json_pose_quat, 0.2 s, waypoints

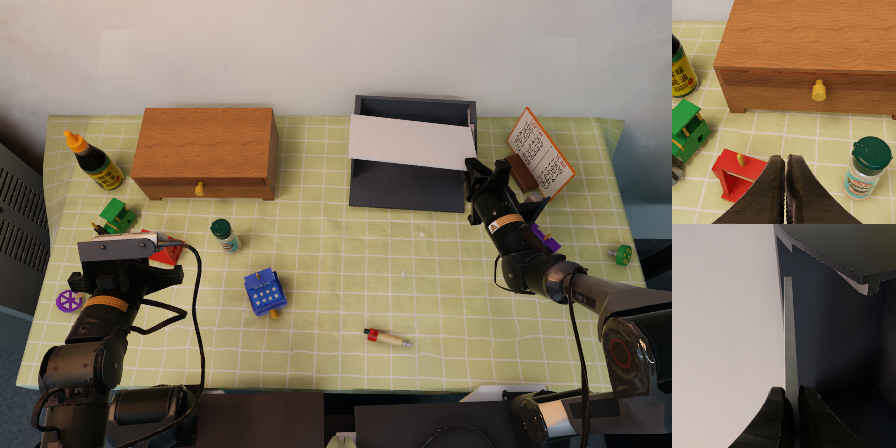R 409 -209 170, 94 24 -24, -27 10 -96, 5. L 218 317 246, 82 11 -55, 10 -99 -5, 0. Camera -13 19 861, 40 2 -91, 2 -100 -1
{"right": {"position": [0.409, -0.209, 0.170], "rotation": [0.515, -0.582, 0.532, -0.337], "gripper": 0.005}, "left": {"position": [0.218, 0.317, 0.246], "rotation": [0.047, -0.881, -0.031, -0.470], "gripper": 0.000}}

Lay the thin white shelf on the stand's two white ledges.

{"right": {"position": [0.407, -0.210, 0.167], "rotation": [0.518, -0.580, 0.532, -0.337], "gripper": 0.000}, "left": {"rotation": [0.048, -0.884, -0.029, -0.464]}}
